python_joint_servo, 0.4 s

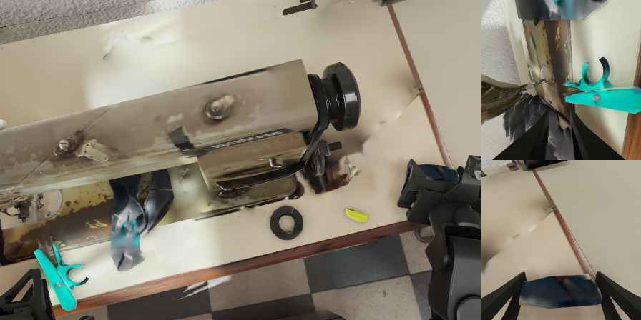R joints -4 4 -8 -100 0 -11 47, 461 -322 37, 80 -28 -54, -33 -94 0, 74. L joints 4 -52 -25 112 -25 -30 -33, 409 307 57, 81 -4 -59, -58 7 -81, 22. Camera 371 13 677, 25 -5 -97, -19 -98 0
right.servo_j([-0.069, 0.065, -0.136, -1.741, -0.008, -0.201, 0.816])
right.gripper.move(0.074)
left.servo_j([0.066, -0.912, -0.439, 1.949, -0.440, -0.530, -0.578])
left.gripper.move(0.022)

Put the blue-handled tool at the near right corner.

right.servo_j([-0.037, 0.049, -0.129, -1.741, -0.002, -0.205, 0.756])
right.gripper.move(0.033)
left.gripper.move(0.024)
